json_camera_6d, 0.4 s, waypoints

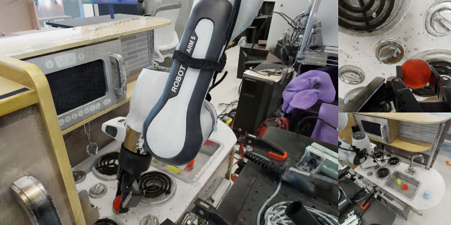R -113 220 575, -28 90 34, 36 43 -83, 39. Camera 524, 0 -88 -48
{"arm": {"position": [-0.113, 0.220, 0.575], "rotation": [0.891, 0.110, 0.441, 0.358, 0.427, -0.831], "gripper": 0.039}}

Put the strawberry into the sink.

{"arm": {"position": [-0.004, 0.157, 0.666], "rotation": [0.977, 0.198, -0.082, -0.161, 0.423, -0.892], "gripper": 0.000}}
